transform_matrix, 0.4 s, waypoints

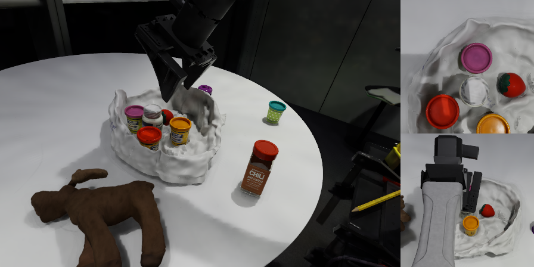R 477 161 159, 51 7 -86, 16 -99 2, 69. Camera 213 468 348, 45 -69 -57, -78 -62 13
matrix: 0.844 0.160 0.511 0.477 0.145 -0.987 0.070 0.161 0.516 0.015 -0.857 0.159; gripper: 0.069

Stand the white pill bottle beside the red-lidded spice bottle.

matrix: 0.821 0.113 0.560 0.482 0.096 -0.994 0.060 0.153 0.563 0.004 -0.827 0.178
